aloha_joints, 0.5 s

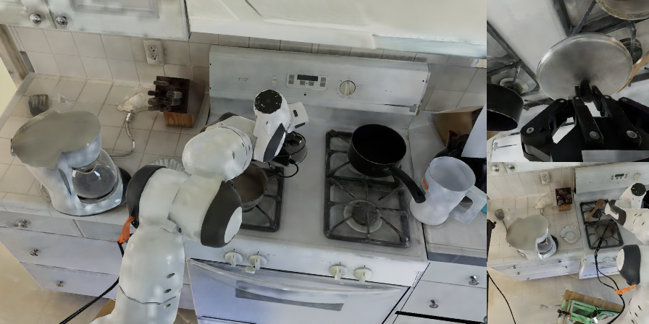R joints 9 29 -5 -100 1 157 5, 774 68 144, 45 1 -89, -3 100 0, 22. Camera -83 -271 1201, 53 30 -79, 51 -86 1
[0.163, 0.514, -0.080, -1.744, 0.011, 2.734, 0.085, 0.26]

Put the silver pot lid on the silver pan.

[0.296, 0.241, -0.156, -2.170, -0.112, 2.892, 0.259, 0.00]
